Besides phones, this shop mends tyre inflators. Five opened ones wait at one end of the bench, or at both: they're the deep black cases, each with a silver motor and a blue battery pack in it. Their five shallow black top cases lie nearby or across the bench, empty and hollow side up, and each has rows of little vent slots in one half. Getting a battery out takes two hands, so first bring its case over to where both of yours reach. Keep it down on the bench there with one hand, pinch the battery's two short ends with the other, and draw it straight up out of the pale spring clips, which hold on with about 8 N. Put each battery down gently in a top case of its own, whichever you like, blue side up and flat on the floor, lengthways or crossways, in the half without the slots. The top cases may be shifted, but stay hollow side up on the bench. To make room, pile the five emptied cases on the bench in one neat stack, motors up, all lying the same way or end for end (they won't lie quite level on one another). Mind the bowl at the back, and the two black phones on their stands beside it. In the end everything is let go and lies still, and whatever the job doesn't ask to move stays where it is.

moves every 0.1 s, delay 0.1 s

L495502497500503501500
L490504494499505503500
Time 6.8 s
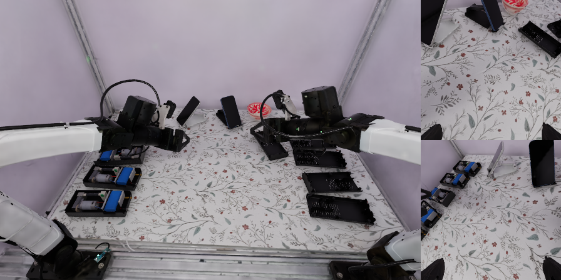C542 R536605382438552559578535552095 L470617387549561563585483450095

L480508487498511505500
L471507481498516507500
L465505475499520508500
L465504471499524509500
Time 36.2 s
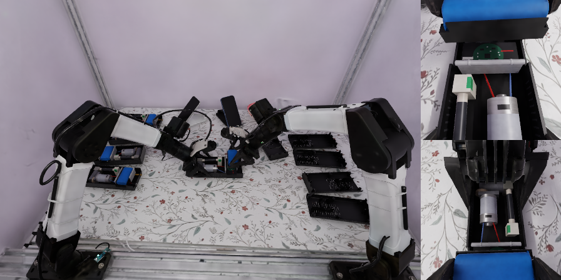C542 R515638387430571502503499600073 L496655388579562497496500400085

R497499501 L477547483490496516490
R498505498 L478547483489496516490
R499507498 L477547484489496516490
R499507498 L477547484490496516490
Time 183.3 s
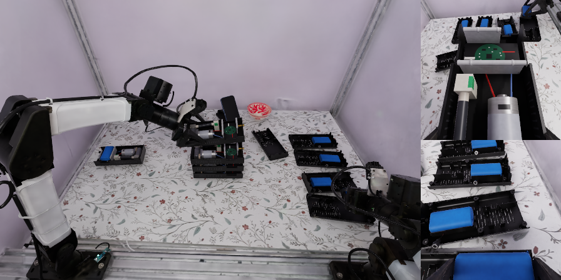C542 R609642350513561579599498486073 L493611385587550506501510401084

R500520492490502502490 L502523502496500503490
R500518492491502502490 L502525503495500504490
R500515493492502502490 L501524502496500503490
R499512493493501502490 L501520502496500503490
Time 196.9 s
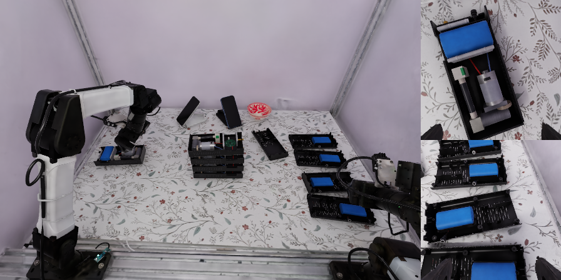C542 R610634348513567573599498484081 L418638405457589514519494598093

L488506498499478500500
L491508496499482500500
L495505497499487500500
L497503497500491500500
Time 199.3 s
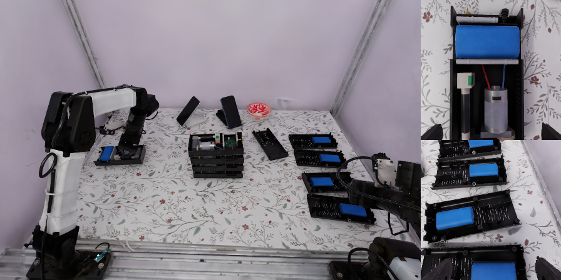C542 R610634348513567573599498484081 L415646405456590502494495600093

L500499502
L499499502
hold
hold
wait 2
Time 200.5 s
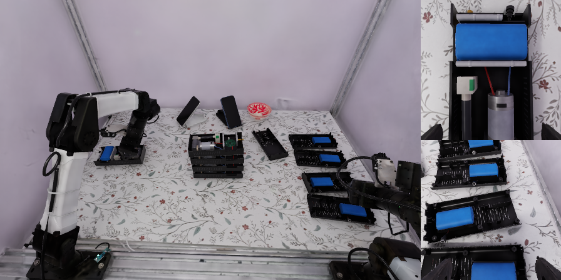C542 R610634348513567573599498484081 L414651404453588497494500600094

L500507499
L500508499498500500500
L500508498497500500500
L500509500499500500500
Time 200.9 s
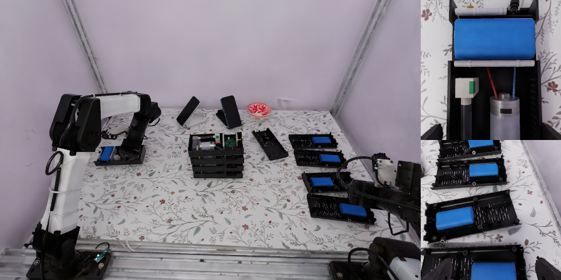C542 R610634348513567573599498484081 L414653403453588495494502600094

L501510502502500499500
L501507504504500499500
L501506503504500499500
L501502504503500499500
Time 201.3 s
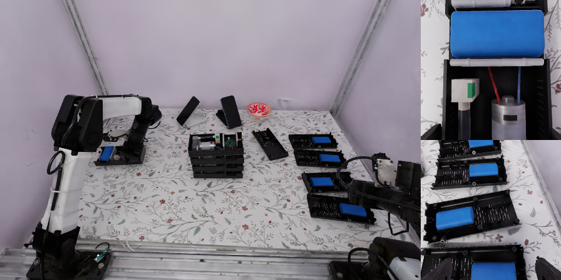C542 R610634348513567573599498484081 L413656403452588495494503600094

L502499504503500499500
L501498503503500499500
L501498503
L501498503
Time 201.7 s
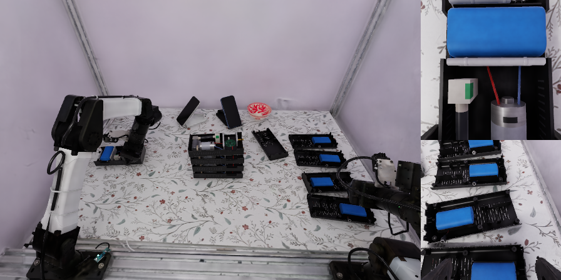C542 R610634348513567573599498484081 L414656403453588496494502600094

L501497502
L501497501
L501496501
L501495501
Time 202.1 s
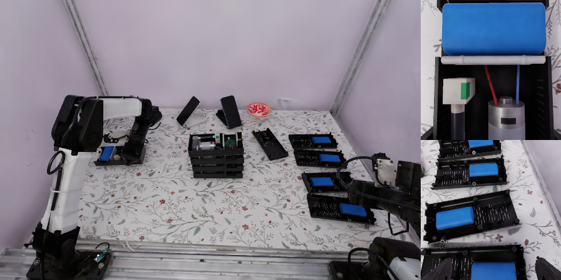C542 R610634348513567573599498484081 L414657403453588496494501600094

L501495501
L501495501
L501495501
L501496501
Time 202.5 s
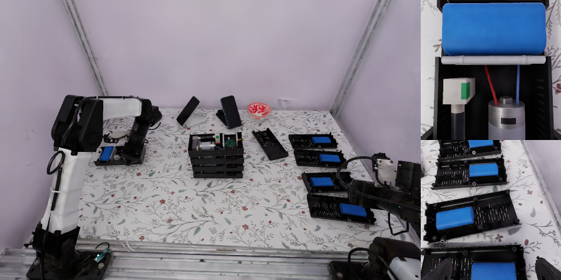C542 R610634348513567573599498484081 L414657404453588497494501600094

L500498500
hold
hold
hold
L500500500499500500477
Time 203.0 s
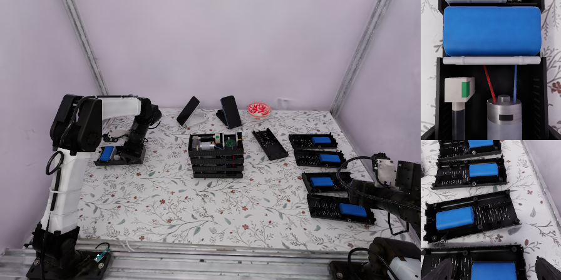C542 R610634348513567573599498484081 L414656404453588497494500600094

L500500500499500500477
L500500500499500500484
L500500500500500500488
L500500500500500500488
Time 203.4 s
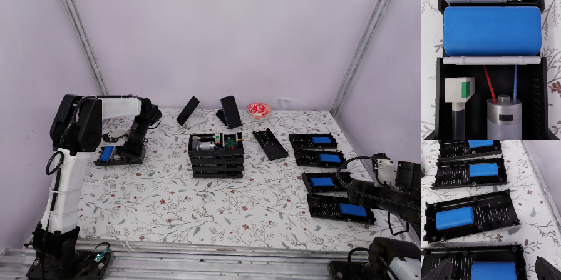C542 R610634348513567573599498484081 L414656404453588497494500600084

L500500500500500500488
L498487500500500501490
L496473500501501502490
L498463496501507503490
L499453492502514503490
L501458488502521503490
L500468484502526504490
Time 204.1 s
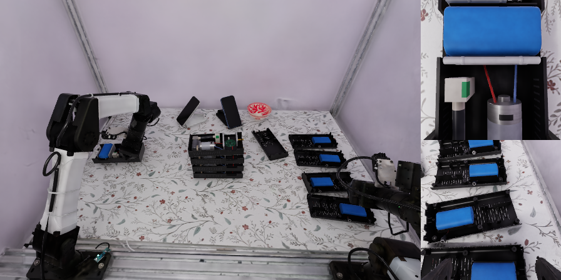C542 R610634348513567573599498484081 L413648402454589501500499600084

L503483484501529505490
L505494489502531506490
L506497494503531506490
L506494497505531505490
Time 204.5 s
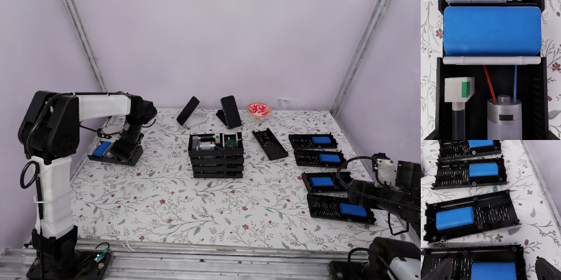C542 R610634348513567573599498484081 L414646394455589508522502598084

L506490499507531505490
L507489500508532505490
L507490500508532505490
L508491501508531505490
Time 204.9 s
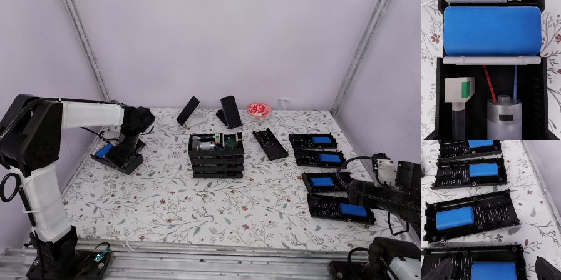C542 R610634348513567573599498484081 L416646387459589519548504588084

L509491502509531504490
L510491502509531504490
L512491502509531503490
L514491502509531502490
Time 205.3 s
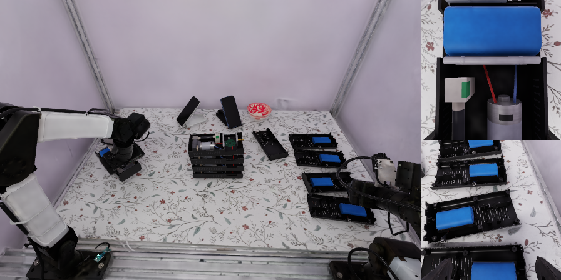C542 R610634348513567573599498484081 L416646381464588531572504569084

R494500500500497500514 L516492502508531501490
R488501500500494500514 L518492501508532500490
R476502500500488500510 L520492501508532499490
R468504499499484500500 L521492501508532499490
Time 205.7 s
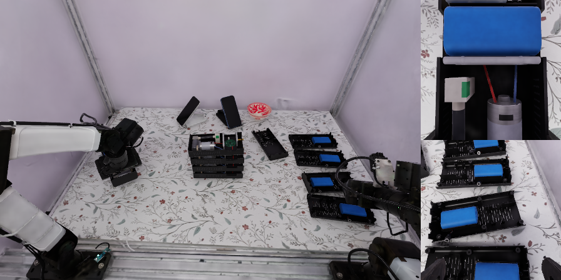C542 R606633349509566575599498490093 L417646375473587540588505548084

R461506498498480500500 L522492501508532498490
R459508497498479501500 L523492501509533498490
R458508497498479500500 L523491501509533498490
R457508498498479500500 L524490501509533497490
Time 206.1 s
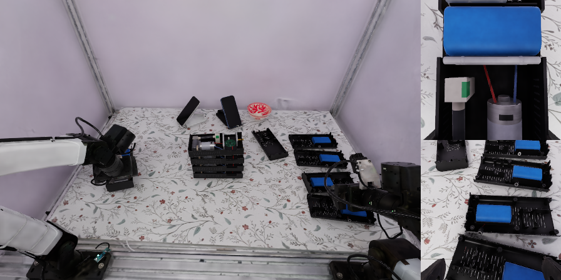C542 R593635348490566574599498516093 L418646369484588545597506523084

R456506500498478500500 L525489501510533497490
R457506502499479500500 L525490501510534497490
R457505503499479500500 L525490500510534497490
R454503503500477501500 L525489500510534496490
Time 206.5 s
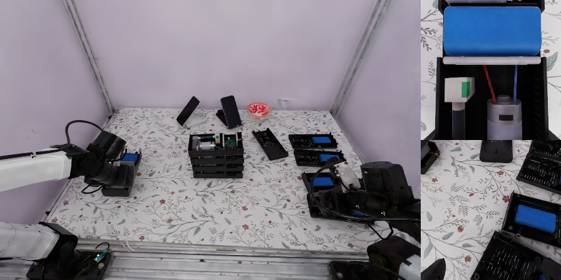C542 R579637347473569567592498540093 L421646363497588548600506495084

R453501503501476501500 L525488500510534496490
R451499503502474502500 L525489500510534496490
R448497503503473502500 L523489498509533496490
R446495504503472503500 L523490496508534496490
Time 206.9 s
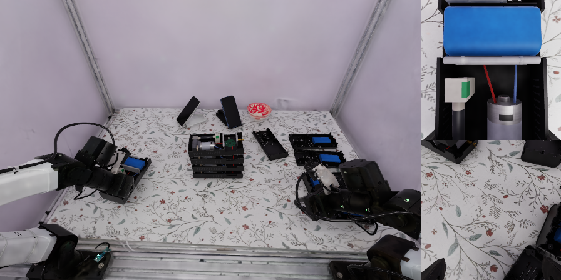C542 R566641346459572556580498560093 L423646359511587549594506468084

R445492504504471503500 L523491493507534496490
R443486506505471505500 L523492492507535496490
R441481507507471506500 L523494489506535496490
R440482506506470506500 L522496486505535496490
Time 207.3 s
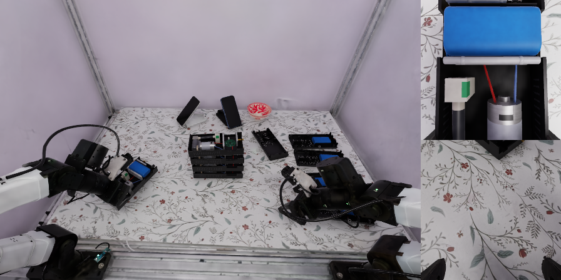C542 R553645345448575541562500579093 L425646354522587544583507444084

R440483505506470506500 L522498484504535496490
R441485504505470506500 L522498483504536495490
R442486502505469506500 L527498484503536494490
R443487500504469506500 L531498485503536494490
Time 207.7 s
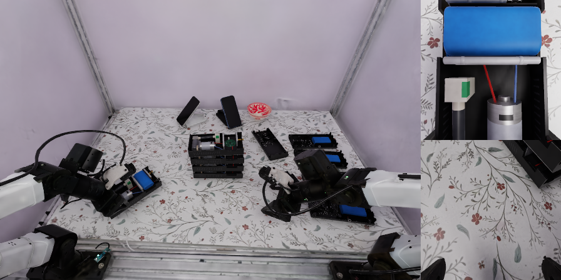C542 R539645346439574528542500591093 L426647348530588536567507426084

R446487499504470505500 L541497488503536493490
R451489498503473505500 L546497492503534492490
R465489497502479504500 L543495496502528491490
R477491496501485504500 L543490504504522489490
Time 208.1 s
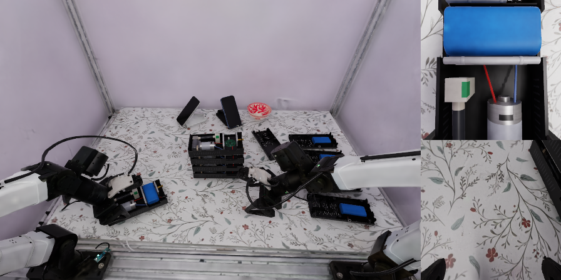C542 R525644346432573513519499598093 L431650342536591523544505410084

R486492496501489503500 L542485512507517488490
R489493495500492502500 L545482515508515487490
R490494496499493502500 L544480517508513486490
R491494496499494502500 L542478519508511486490
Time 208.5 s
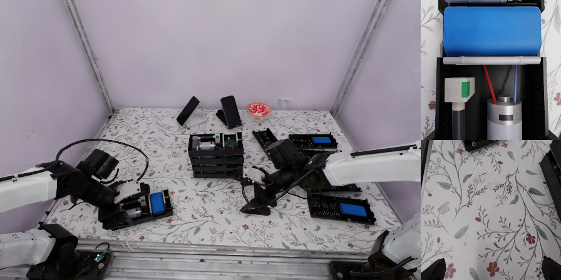C542 R521644346430571509510497599093 L436653339537592515531503405084

R492495497498494502500 L540477520508510486490
R492495497498494501500 L539478519507510486490
R492495497498495501500 L538479518507510486490
R492494497499495501500 L538479516507510486490
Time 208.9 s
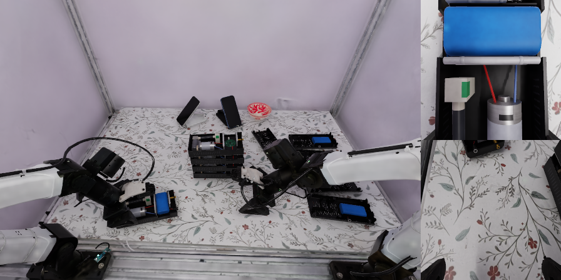C542 R520644346430571508508498600093 L438652340538592514527504404084

R494495496498495501500 L537479515507509486490
R494496496498496501500 L535479515507508486490
R495496497498496501500 L532479516506507486490
R496495497498496501500 L530479515506506486490
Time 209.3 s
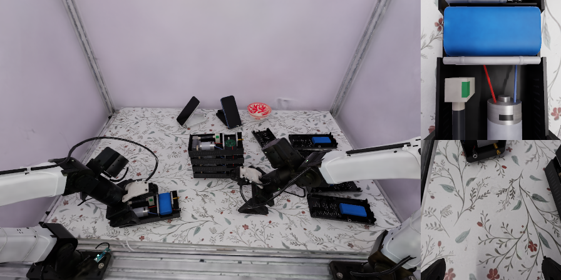C542 R519643346430571507507497600093 L441652340539591513524504403084

R496495497498496501500 L530479515506506486490
R496495497498497501500 L529479515506506486490
R496496498499497501500 L529479515506506486490
R498498497 L528480514506506487490
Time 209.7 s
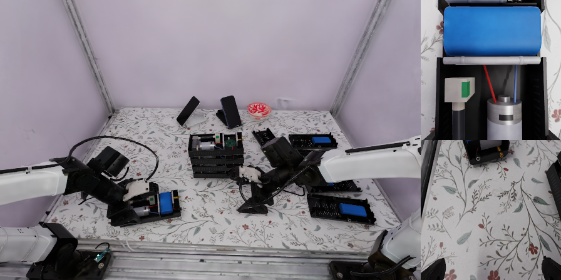C542 R519642346429570505505498600093 L442651341540591514524504403084

R500500498 L523484510505505489490
L516490505503504491490
L510495502501503494490
L505498501501501497490
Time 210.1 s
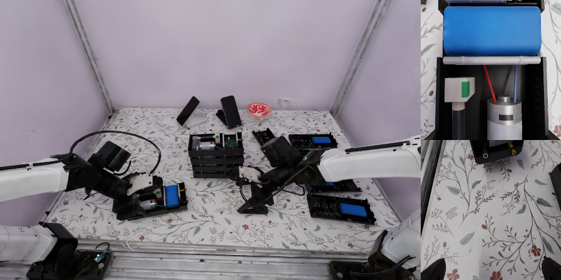C542 R518642345429570503503499600093 L447648344548586516520506402084

hold
hold
L498501500
L498502499
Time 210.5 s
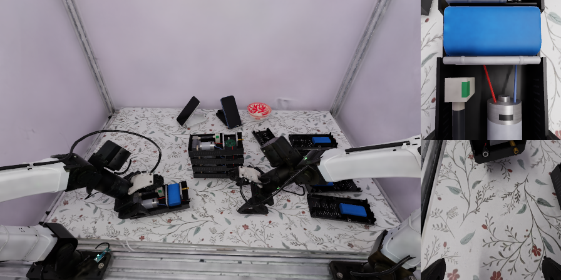C542 R518642345429570503503499600093 L449647344551585516519507402084

L498502499
L498502499
L498502499
L498502499
L498502499
L497502499
L497502499
L497502500
L498502500
L498502499
L506501500499502501490
L515500501498504502490
L529498503497508503490
L541494508497510503490
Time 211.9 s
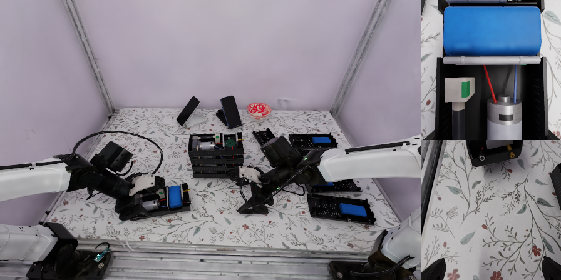C542 R518642345429570503503499600093 L451649342549587511515504401084

L538489513499508501490
L539488513500508500490
L539491511499508501490
L539499509498509501490
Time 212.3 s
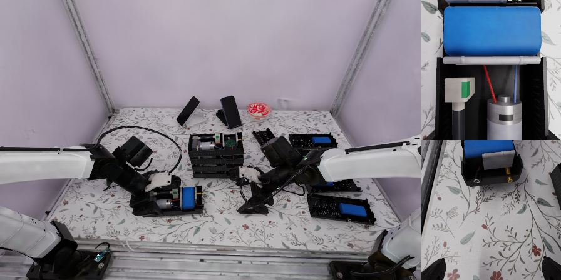C542 R518642345429570503503499600093 L461647345548588505507502400084

L535505508498508502490
R492500500 L521512506498505501490
R485500501 L513513504499503500490
R478500501 L509510505
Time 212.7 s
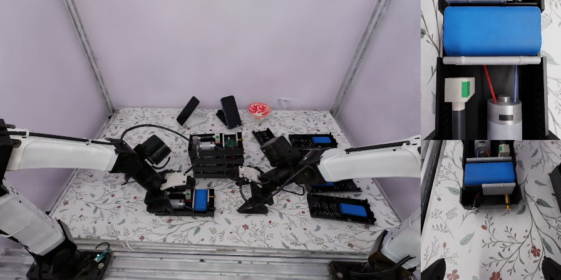C542 R517642346429570504503498600093 L469651346545589499500499400084

R476501499 L508508505502502498490
R478501499 L506509503
R482502499 L504510500
R486502500 L501512498
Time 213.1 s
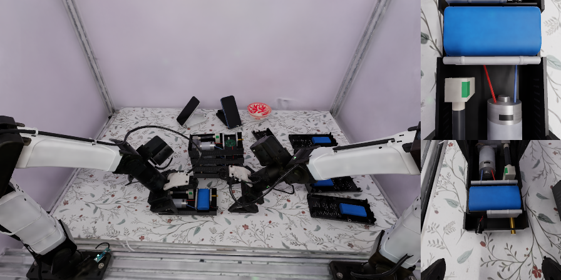C542 R511642346429570503502497600093 L471651348547588501500501400084

R491502499 L500511497
R492502499 L499511498
R491501498 L499511498
R489501498 L499512498
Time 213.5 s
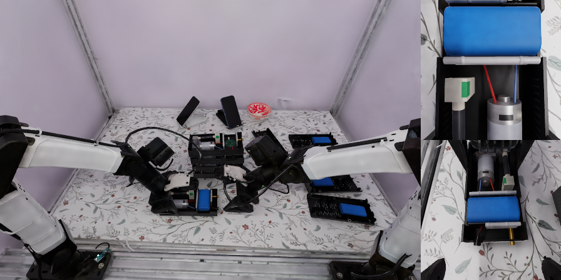C542 R508642346429570504502497600093 L471653348547588501500501400084

R489502498 L499512498
R492502498 L499511498
R495503498 L499510498
R497502498 L499508497
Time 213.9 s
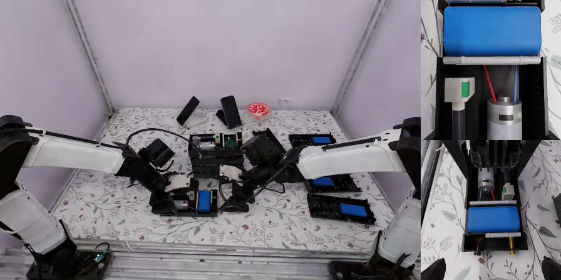C542 R505642346429570503502498600093 L471654348547588501500501400084

R498502498 L498508497
R498502497 L498508497
R498502497 L498508497
R499502497 L499507497
